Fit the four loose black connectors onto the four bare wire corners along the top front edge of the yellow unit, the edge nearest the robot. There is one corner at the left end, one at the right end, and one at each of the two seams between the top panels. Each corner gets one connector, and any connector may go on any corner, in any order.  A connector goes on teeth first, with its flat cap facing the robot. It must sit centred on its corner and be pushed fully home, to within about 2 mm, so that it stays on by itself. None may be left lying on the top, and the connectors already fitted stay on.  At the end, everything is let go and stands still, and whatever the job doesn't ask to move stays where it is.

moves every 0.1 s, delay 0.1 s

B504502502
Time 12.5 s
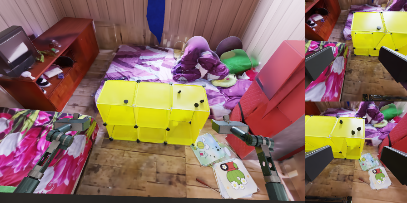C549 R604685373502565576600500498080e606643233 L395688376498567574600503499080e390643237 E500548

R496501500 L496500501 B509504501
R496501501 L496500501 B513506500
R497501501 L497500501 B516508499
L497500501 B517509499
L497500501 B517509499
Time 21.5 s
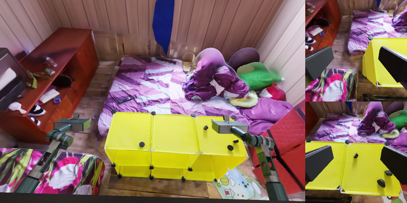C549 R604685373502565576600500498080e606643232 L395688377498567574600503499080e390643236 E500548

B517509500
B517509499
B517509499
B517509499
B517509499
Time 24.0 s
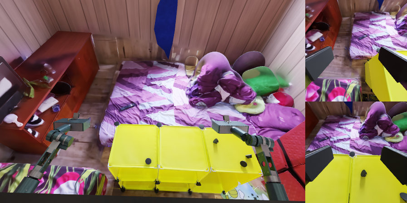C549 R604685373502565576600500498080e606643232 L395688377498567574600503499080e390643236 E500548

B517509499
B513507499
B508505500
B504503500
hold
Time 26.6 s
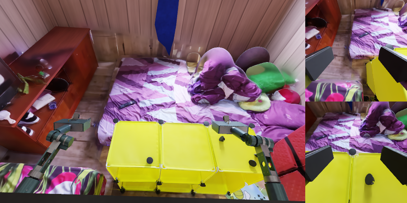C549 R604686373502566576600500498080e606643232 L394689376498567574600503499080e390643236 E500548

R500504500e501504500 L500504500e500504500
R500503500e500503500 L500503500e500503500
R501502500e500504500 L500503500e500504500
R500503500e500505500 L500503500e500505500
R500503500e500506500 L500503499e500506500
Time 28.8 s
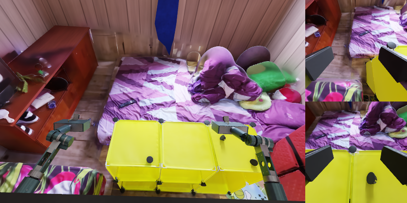C549 R604687373502567574600501496080e605643233 L394690376498568573600503500080e390643237 E500548

R504507496490518514500 L538506483487494486500
R503509495488523517495 L549507479484492483495
R505509496487527517495 L555508476482490481495
R503509496487528516500 L558507477481489481500e522499518
R503508496487529515500 L558507477480489483500e514498521
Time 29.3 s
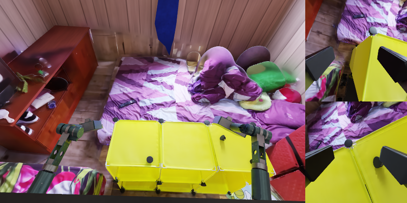C549 R607691369509583556585523453077e585642245 L420694363512586549595475520077e405643242 E500548

R503508496488531513495 L555507477480490485495
R503508497488532511495e487488533 L556509475478489485495
R503509496489532509494e497489531 L557507477478488486495e519494522
R507508496490532506495 L557507477478488487500e512494522
R504509496490533504495 L555508476477489489495
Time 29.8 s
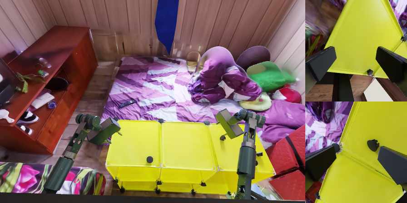C549 R610697366515595527535521409071e575635264 L450699348531594515578466553070e417641253 E500548

R503509496490533503500e502485533 L556508476476488489500
R502508497491533501500e510487531 L558508476475489490500e515490523
R507508496491534498500 L556509475475489492500e507490525
R504507497492530497495 L546510479478491495495
R503506497494525496495 L540510481480493495495
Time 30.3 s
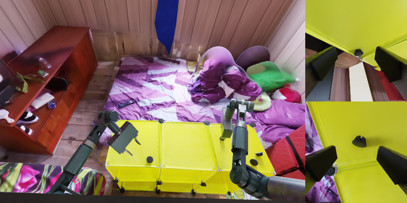C549 R613703362522598497470504405066e574626281 L480704333547586479559487580065e425635265 E500548

R502504498496517497500e514492516 L528507489487495497500e497494518
R501503499497510498500e515497510 L516506494493497499500e491498513
R503501500499504499500 L505504497497499500500
hold
hold
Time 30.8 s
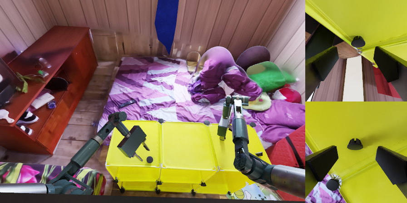C549 R614705360523596486449500414064e578622288 L492706327553578467553500585063e427632272 E500548

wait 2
R501503501 L502503500
R501506500 L504506499
R502509500 L506510498e488500508
R503513500500499499500 L509514498e485500512
R504516499e512504499 L507519497
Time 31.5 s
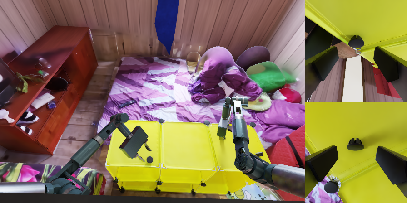C549 R614708361523596486449500414064e579622288 L494710327553578468553499585063e425632274 E500548

R505518499e514504500 L510519495
R507515498 L509515495
R504512497 L508512495e491498511
R502508499 L506508496e486498512
R501505499 L500506498
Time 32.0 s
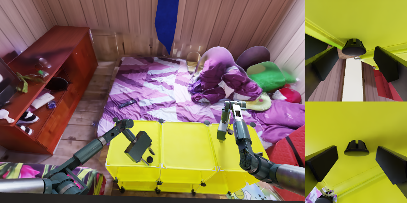C549 R616715360524596486450500413064e584622289 L500717325553578467553499585063e423631277 E500548

R500502500 L499503500
hold
hold
hold
R500501500500499500495 L500501499499500499495
R500500500500499500495 L500501500499500499495
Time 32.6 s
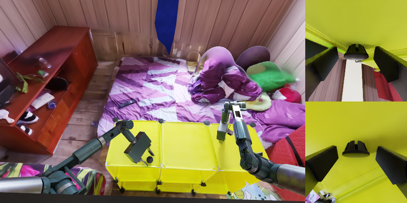C549 R616716360524596486450500413062e584622289 L499719325552579467553501585061e421631279 E500548

R500500500500500500490 L500500500500500500490
R500501500500500500495 L500500500500500500490
R501500500500500500490 L500501499500500500490
R500500500500500500495 L500500500500500500490
R500501500500500500490 L500500500500500500490
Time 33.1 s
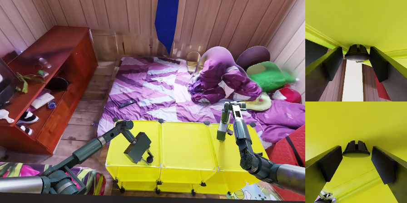C549 R616716360524596486450500413048e584622289 L499719324553578467553501585046e421631279 E500548

R500501500500500500495 L500500500500500500490
R500500500500500500490 L500500500500500500490
R500500500500500500495 L500501500500500500495
R500500500500500500490 L500500500500500500495
R500500500500500500495 L500500500500500500495
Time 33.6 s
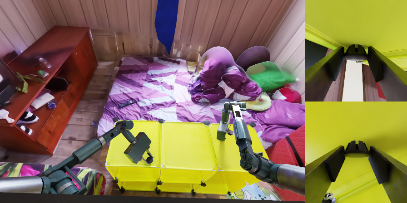C549 R616716360524596486450500413039e584622289 L499719324553578467553501585039e421631279 E500548

R500501500500500500490 L500501500500500500505
R500501500500500500495
R500500500500500500495
R500494500500500500495 L500496500
R500489500500500500505 L500491500
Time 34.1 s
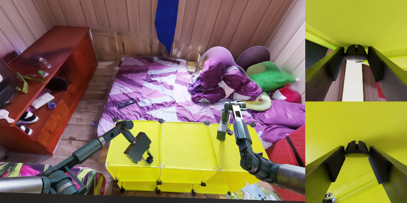C549 R617716360524596486450500413039e584623288 L499719324553578467553500585039e420631279 E500548

R500483497501497501500 L499484500
R498477494501494502500 L499477500501500500500e480506499
R496481485502486503500 L492476500507502501500e469510493
R494485477504478504500 L481479500513505503500
R492495466505472503500e507535435 L472487498519508504500
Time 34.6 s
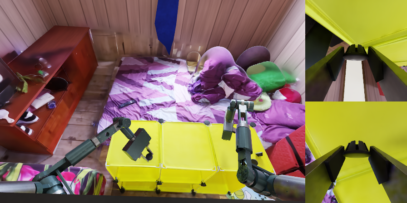C549 R616706358523597492461501408039e581628281 L498708325553580470554496584039e414634277 E500548

R490502461507467503500e517534425 L466494497525510506500
R492505457507465500500 L459501495529512509500
R492504458507465498500 L456504494531514511500e449508465
R490505457507465497500 L455505492529514513500
R492504457508466496500 L454505491528514515500
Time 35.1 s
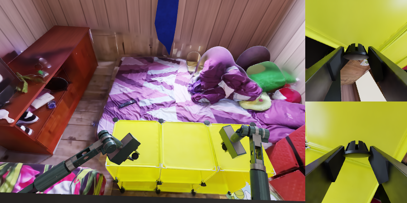C549 R609704339516597517523513403039e587643242 L478705326538592505571467563039e391641260 E500548

R492505456509466493500 L456505485527514516500
R492504457510466491500 L458505477525514516500e471499443
R491505455509466489500 L461505467523512517500e479497432
R491504456510467488500 L462506459521510518500
R490506457509470487500 L466509460518510516500
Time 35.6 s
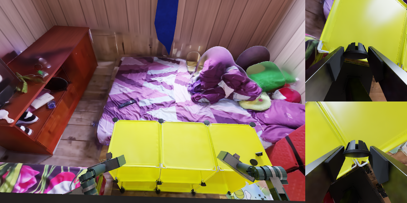C549 R604705319510589544579520442039e608637202 L454706320517586549593469522039e372640235 E500548

R492509459509472486500 L468514462516508516500e488485444
R492517468508477488500 L472519471514506515500e500489451
R494526473506483490500 L476525477511505512500
R496528484504489494500 L482522490508504509500
R498530493502494496500 L488520498505502507500e507501493
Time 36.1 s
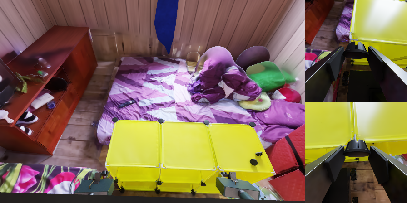C549 R598712301504578563599503490039e623622182 L438713303504568573600493501039e365633212 E500548

R498521502501497498500e488507503 L493514503503501504500e510503494
R499513505e491507505 L497508505501500502500
R501507506 L499504505
R500502505 L500502504
R500501503 L500501502
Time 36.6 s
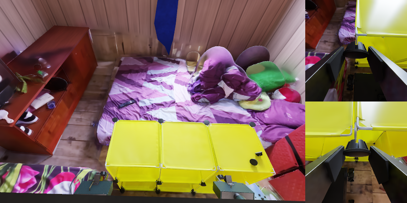C549 R597720302503577564600500495039e621624183 L435718305501565576600499500039e367634211 E500548

hold
hold
hold
R498501503501499499500 L500500503
R495502506 L500500507502500500500
R496501507 L499500508
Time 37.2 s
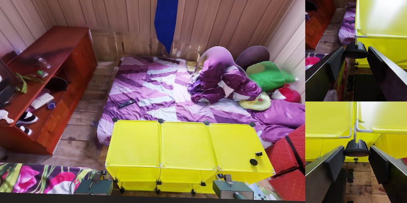C549 R597721303503576565600500495039e620625184 L435718307501564576600499500039e367634212 E500548

R499500508e495505504 L500501507
R501500508e495505505 L500500507
R501501508 L500500507
R500501508 L500500508
R499501508 L500500508
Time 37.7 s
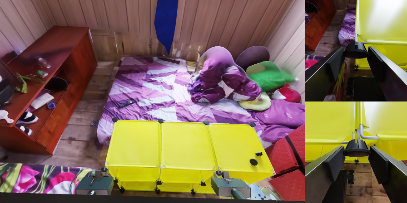C549 R596721307503576564600500496039e618627186 L435718310501563577600499500039e368635213 E500548

R500500508 L500501508
R500500507 L500502508
R500500506 L500501507
R500500506 L500500506
R500500505 L500500505
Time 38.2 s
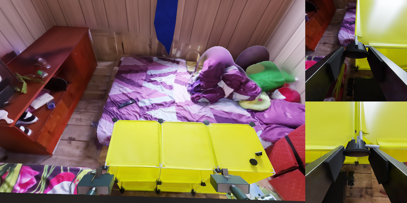C549 R596721310503576564600500495039e618629189 L434719313501564577600499500039e369636216 E500548

R500500503 L500500504e504501498
L500500504
L500500503
hold
hold
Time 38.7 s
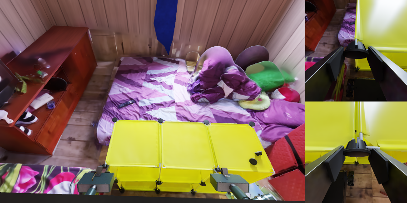C549 R596721311503577564600500496039e619629190 L434719315500564577600499500039e370636216 E500548

hold
hold
L500500501
L500500502
L500500502
L500500502
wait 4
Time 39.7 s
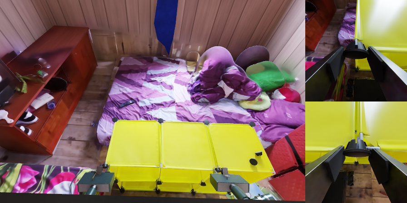C549 R596722311503577564600499496039e619629190 L435719315501564577600499500039e370636216 E500548

L500500502
R499501502 L500501503
R499501503 L499502504
R499502505 L500502506 B494500499
R498503506 L500503508 B492500499
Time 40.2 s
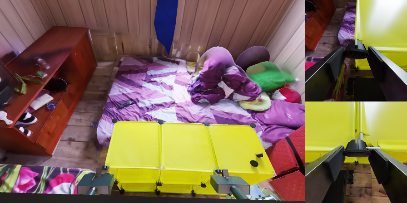C549 R596722309503577563600499496039e619628189 L435720313501565576600499500039e369636215 E500548

R499504508 L500503509 B490500500
R499504509 L500503511 B488500500
R498504510e493506507 L500503511 B487500500
R498504510 L500503511 B487500500
R498504509 L500503512 B487500500
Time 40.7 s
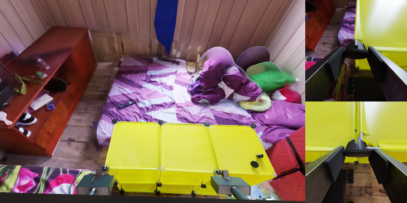C549 R596722308503578563600499496039e618628188 L435720312501565576600499499039e369636214 E500548

R499504508 L499503511 B487500500
R498503509501500499514 L500503511500500500514 B487500500
R499503508501500499508 L500502510500500500507 B487500500
R500500500500500500500 L500500500500500500500 B500500500
R500500500500500500500 L500500500500500500500
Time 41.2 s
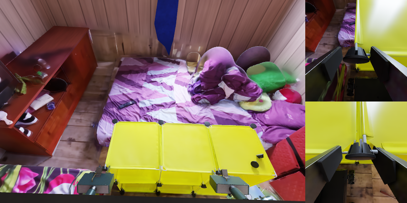C549 R596722309503577563600500495048e616629188 L435718313501565576600500499047e369636215 E500548

R498502496 L501507495
L500502498
hold
hold
R500497497 L500500498
R500495495 L500499497
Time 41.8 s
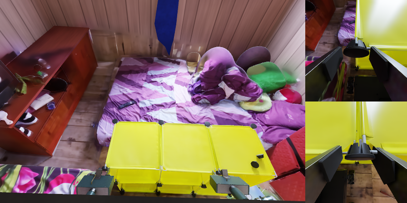C549 R596722309503577563600500495048e617629188 L435720311501566575600500499047e369635214 E500548

R499486492 L500496494
R499477490 L500494491
R505471492499502501509 L501489488
R509465496498504502509 L500485486
R524472504494509504507 L500483485500500500508
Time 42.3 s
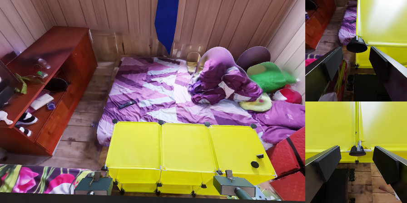C549 R597710305504578562600501493055e619625184 L434716307501566575600499500047e367634211 E500548

R537481509490515506505 L500482484500500500508
R551486515488521507500e503511524 L500481487499500500507
R560495519487525507500e497521534 L500484490500500500505
R564498519488528505500 L500489493e500494487
R564498520489529504500 L500494495e502496489
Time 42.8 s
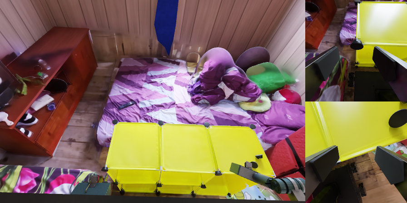C549 R622706309513591540590507456060e623631195 L434710301500566575600500500059e365631206 E500548

R555500519490526503500 L499497497
R548500518492523501500
R533501513495516500500
R520501509497509500500
R509501503498505500500
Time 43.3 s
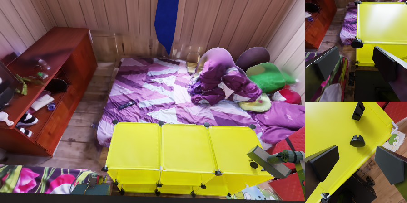C549 R647707316522596518564500423060e622639217 L434709299500566575600500500059e365630203 E500548

R502499501
hold
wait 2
R500503501
R500505502
R501509503500502501500
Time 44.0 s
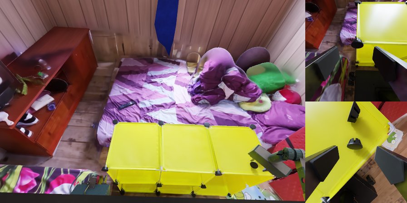C549 R649708316522596516561499421060e622639219 L434708299500566575600500500059e365630203 E500548

R501512504
R501515504500502500500
R502517505
R501515504
R502512502
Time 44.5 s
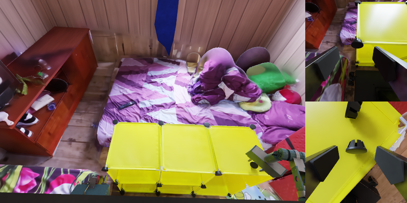C549 R650715318522596516559500419060e620640222 L434708299500566575600500500059e365630203 E500548

R502508501
R501505501
R500502501
hold
hold
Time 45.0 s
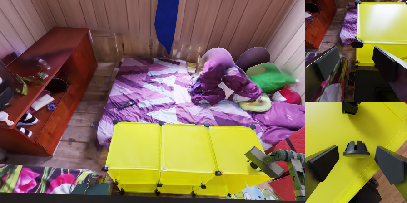C549 R651719318522596516559500419060e620640223 L434708299500566575600500500059e365630203 E500548

hold
R500500500500500500495
R500500500500500500495
R500499500500500500490
R500499500500500500490
R500500500500500500490
R500500500500500500490
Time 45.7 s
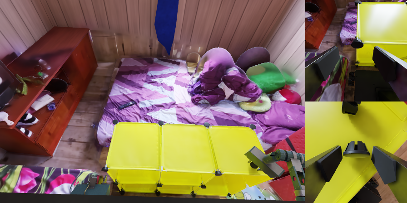C549 R651719318522596516559500419047e620640223 L434708299500566575600500500059e365630203 E500548

R500500500500500500490
R500500500500500500490
R500499500500500500490
R500499500500500500495
R500500500500500500495
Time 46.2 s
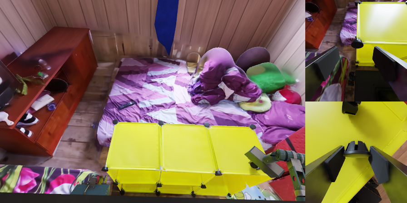C549 R651719319522596516559500419039e620640223 L434708299500566575600500500059e365630203 E500548

R500495500500500500495
R500489500500500500505
R502480499501498500500
R505474496502496500500
R514478488504488500500
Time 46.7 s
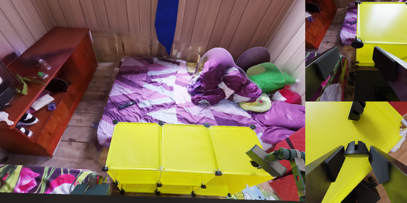C549 R650713319521596517561501421039e622639219 L434708299500566575600500500059e365630203 E500548

R521483480507480500500
R531492469510474497500
R536501463512470495500
R537506459511471493500
R536508459512472492500
